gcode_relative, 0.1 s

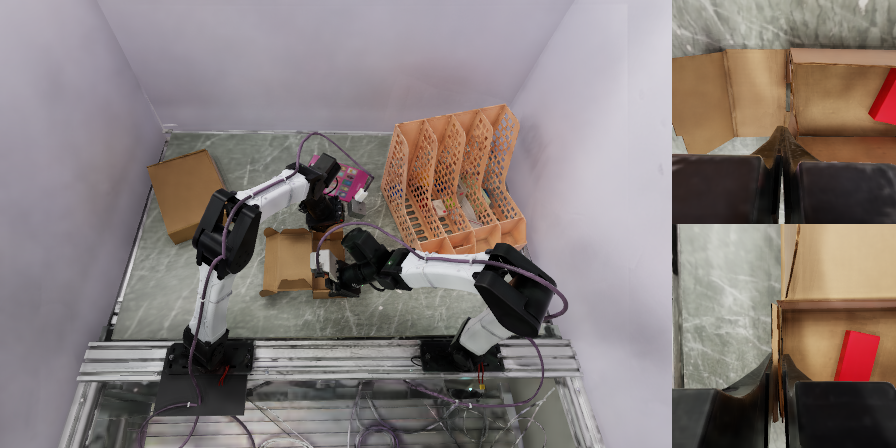R 158 16 44, -2 73 -69, 100 3 -1, 8. L 340 39 47, -1 -39 -92, -100 -3 2, 0. Camera -186 43 943, 52 -4 -85, -1 -100 4

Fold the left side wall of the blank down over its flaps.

T1 G91 G1 X0.0 Y0.0 Z0.0 A0.0 B0.0 C0.0 S0.0
T2 G91 G1 X0.4 Y0.2 Z-0.2
